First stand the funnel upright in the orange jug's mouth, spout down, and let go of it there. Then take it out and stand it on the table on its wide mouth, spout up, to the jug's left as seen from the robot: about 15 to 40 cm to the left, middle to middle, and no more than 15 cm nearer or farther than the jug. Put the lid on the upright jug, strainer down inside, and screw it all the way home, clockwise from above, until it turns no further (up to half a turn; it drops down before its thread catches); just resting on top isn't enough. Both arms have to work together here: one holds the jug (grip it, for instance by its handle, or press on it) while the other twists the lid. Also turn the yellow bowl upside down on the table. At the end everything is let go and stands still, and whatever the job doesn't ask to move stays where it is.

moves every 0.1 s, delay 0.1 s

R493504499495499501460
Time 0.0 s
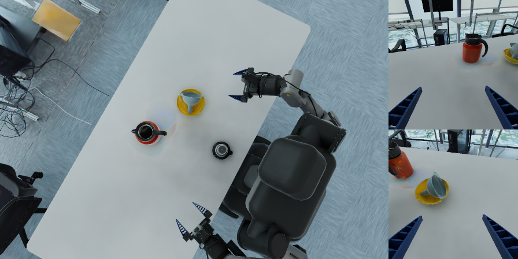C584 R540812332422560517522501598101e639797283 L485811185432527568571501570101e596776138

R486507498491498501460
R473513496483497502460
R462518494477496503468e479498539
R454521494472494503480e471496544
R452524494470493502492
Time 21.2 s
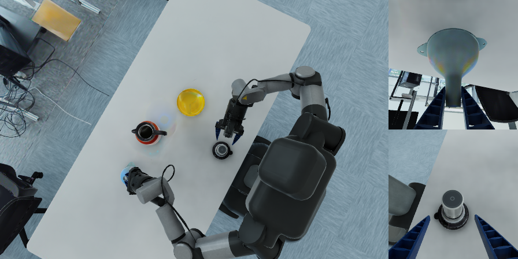C584 R533832265481567428405505531074e611779325 L411832220441580509490505401023e491772161

L500532498
Re498494504 L502526498
Re498494505 L501518499
L502515499
L502509500
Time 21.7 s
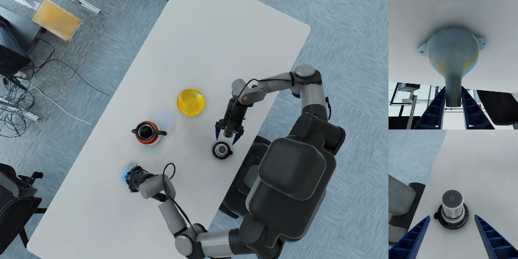C584 R533832265481567428405505531074e611778326 L410843220440580507488500401023e493776165

L501504500
hold
hold
hold
hold
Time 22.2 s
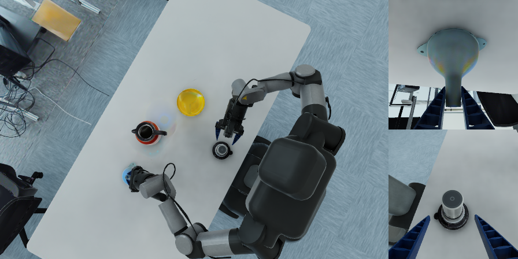C584 R533832265480567428405505531074e611778326 L410845220440580507489500401023e493777165

hold
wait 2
L500501499500500500528
L500501499500500500528
L501500499500499500520
L501500499
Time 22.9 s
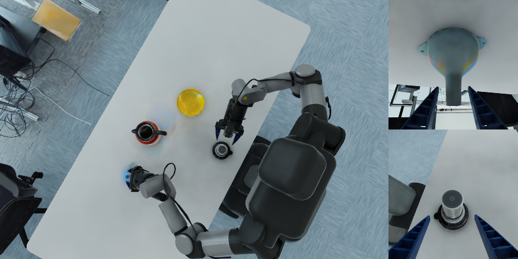C584 R533832265480567428405505531074e611778326 L410845220440580507488500401048e493777165

hold
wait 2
R498507492 L504490500
R496515485498501500500 L509479499
R495520478497501500500 L512466498
R495522476 L516460497
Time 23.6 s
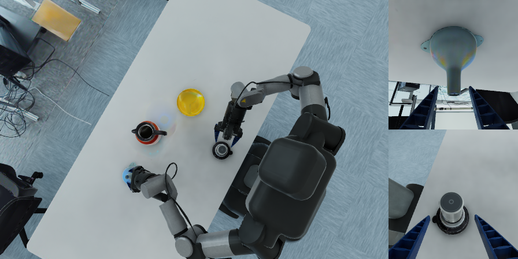C584 R532836261480566428405505531074e610780325 L413839220440580507489500401050e493775163

R496517478 L512467498
R497512483 L508479499
R498506492 L504491499
R499502497 L501497499e497493497
Le497494498
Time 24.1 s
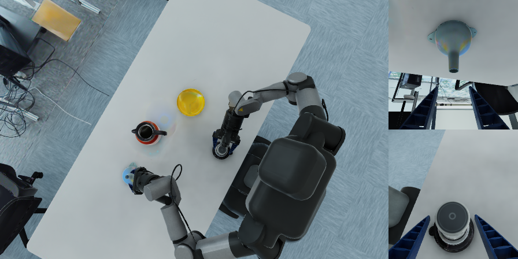C584 R531842254480565427405506532074e608786320 L418828219440580507489500401050e492772158

L499498501
L499498502
hold
hold
hold
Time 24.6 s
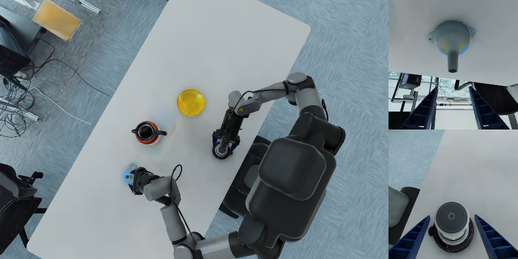C584 R530842254480565427405506532074e607786320 L418827219440580507489500401050e491770157

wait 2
R500500500500500500460 L500501500500501500540
R500500500500500500460 L500501500500501500540
R500500500500500500465 L500500498500500499538
R500500500500500500480 L501501499500500499519
R500500500500500500480 L500500499500500500507
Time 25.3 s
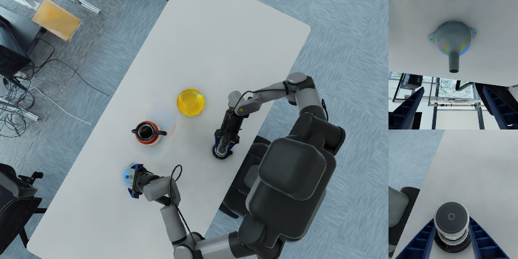C584 R530842254480565427405506532047e607786320 L418828220441580507488501401097e491770157

R500500500500500500480
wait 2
R500489500
R500479500
R497465501501497504490
R495458502502495506490
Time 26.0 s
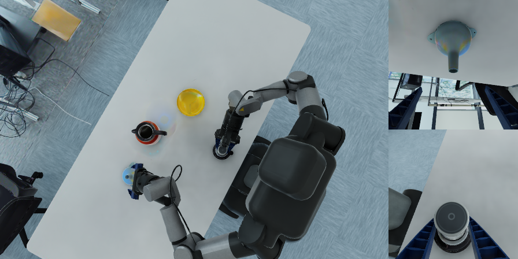C584 R530837254480565427405506531047e607784322 L418828219440580507488501401101e491770157

R486465504506489514490 Le496492499
R480476506510484520490 Le496491499
R476485506512481523490 L499498501
R474488505512479526490
R475491506512479525490
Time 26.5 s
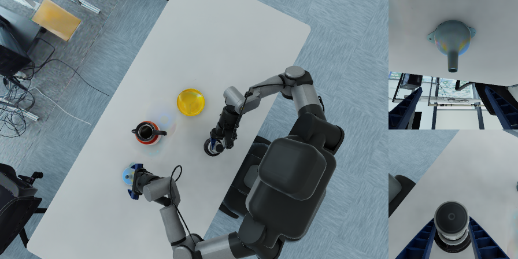C584 R522824256477569431404472504047e600779325 L418827219440580507488500401101e490768156

R475492506512479525490
R474491505512479525490 L505498503504502497500
R474491505512480525490 L511495505508504495500e499486484
R474491505512480526490 L521489508515507490500e504483471
R474491506512479525490 L529487511520510486500
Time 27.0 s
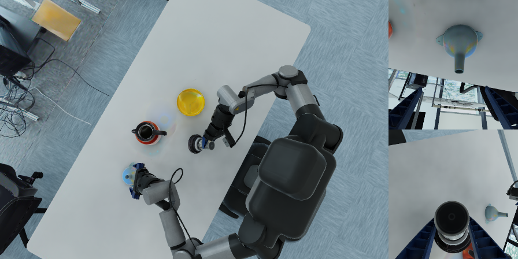C584 R509820259470572437434437459047e592778325 L422826222446582518484511402101e491765152

R474491506512479525490 L531483512523511484500
R473490506512480525490 L534483512525512483500
R474491505512480525490 L534482512526512483500
R474491505512480525490 L534484511525511482500
R474491505512480525490 L533483512525511481500
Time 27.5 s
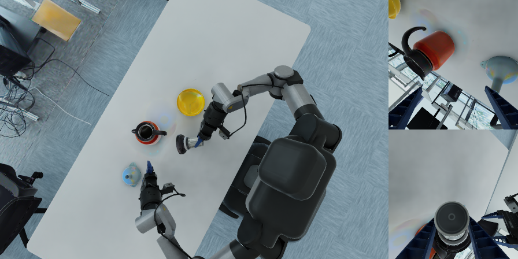C584 R496816262460570440490432428047e587777325 L441817231481575563472558423101e497761138

R474491505512480525490 L534483514526512481500
R475491505511480524490 L534483514525512481500
R475490506511480524490 L534483514525512481500
R477490505509484521490e487504491 L529485512522510484500
R480491504507487517490e488504491 L524488510518508486500
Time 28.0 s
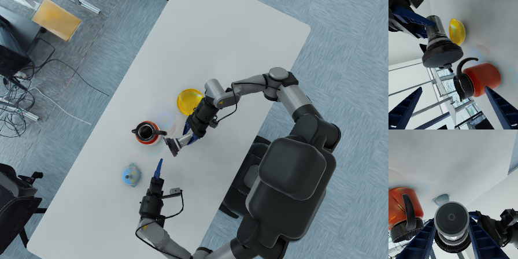C584 R484813265454564438546458422047e581777323 L459807239519539590483592464101e502774140

R487494502505491512490 L516491507512506491500
R491495502503494508490 L510494506508504494500
R495496500501497504490 L504496503504501497500
R497497500 L501499501
R499497500
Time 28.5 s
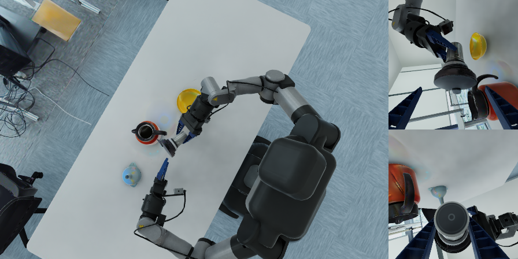C584 R479811266452561437562472426047e578778320 L466804242530520593493598481101e503780146

R499498500
R499498500
R500498500
R500498500
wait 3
L503503510
L506505519499500501500
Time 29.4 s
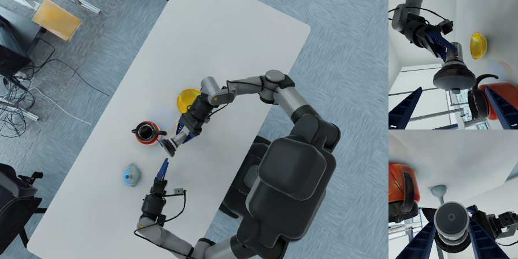C584 R479811266452560437562472426047e578778320 L466804242530520593493598481101e503780147

L506505524
L502504524
L497504521
L493503518
L492501515
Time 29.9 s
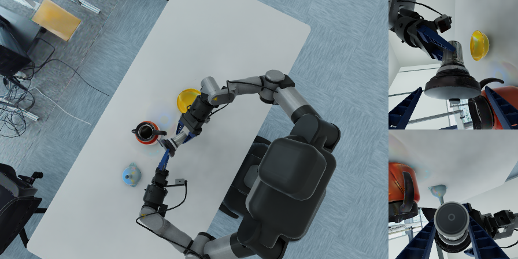C584 R479811266452560436562472426047e578778320 L466807253530521593493598480101e501782152

L493501513
L496501507
L499500503e497496500
Le498496498
hold
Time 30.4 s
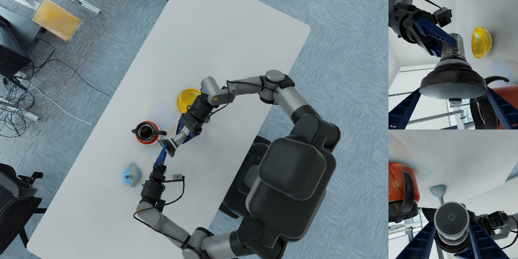C584 R479811266452560436562472426047e578778320 L464807257530521593493598480101e499782157

hold
hold
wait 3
L500500500500500501475
L500500500500500501475
L500500500500500500480
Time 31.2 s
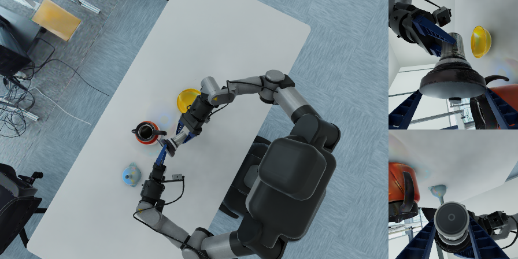C584 R479811266452560437562472426047e578778320 L464807257530521593492598480096e499781157

L500500500500500500480
L500500500500500500480
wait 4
R500500499500500500522
R500500500500500500522
R500500500500500500516
hold
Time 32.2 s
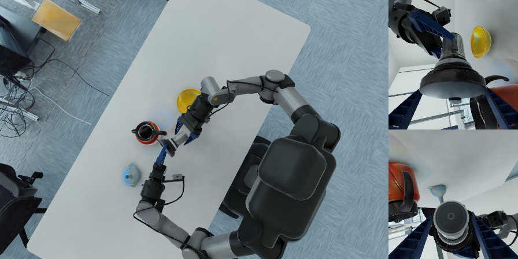C584 R479811266452560436562472426066e578778321 L464807257530521593492598480096e499781157

hold
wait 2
R504495506
R509489512
R517479523
R523472531
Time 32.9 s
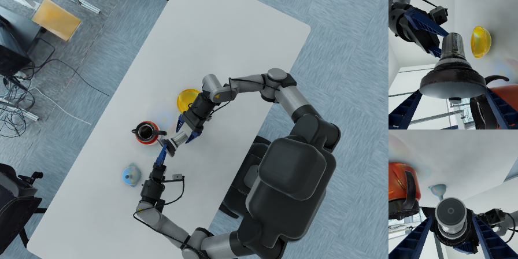C584 R481807269452560436562472427067e581777322 L464807257530521593492598480096e498781156

R517481531501505503500 L496498503496498503490
R510493526502509506500 L492496506491495505490
R497518511503515510500 L488492510484493510490
R484535501504521513500 L484490513478491513490
R486541489503518511500 L482485516477490515490
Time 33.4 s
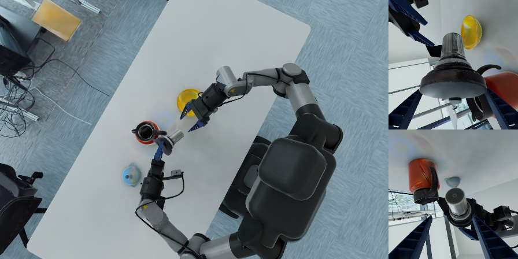C584 R483805282434555450550482415067e594778325 L458806259518541590487591461096e495774153

R488537488502516510500 L483486516478491515490
R486534490502516511500e515544454 L482485516477491516490
R487534489502515510500e513545443 L480484517475490516490
R484535490501516510500 L478482519473489517490
R480536493501517511500 L477481521472488518490
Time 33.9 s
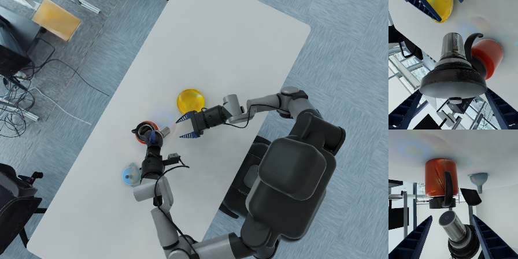C584 R474823278412541477524497403067e601797305 L447800266486577562480559422096e485752163

R479531493500513507500 L477479522472489518490
R477525494499508503500 L478479522473489517490
R472515498500504502500 L480482518477489514490
R469511498 L484485515480490512490
R475505499 L488490509486494509490e526480551
